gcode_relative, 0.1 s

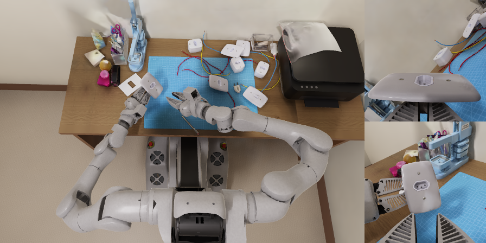R 501 92 166, 54 63 -56, 70 -71 -13, 29. L 590 211 104, 90 -41 -13, -39 -64 -66, 12. Camera -15 55 1252, 34 -1 -94, 1 -100 2

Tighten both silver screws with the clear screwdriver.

T1 G91 G1 X-9.5 Y-10.0 Z-6.1 A1.3 B-2.7 C-0.5 S29.9
T2 G91 G1 X1.3 Y0.7 Z-0.7 A0.9 B-0.7 C0.3 S0.0
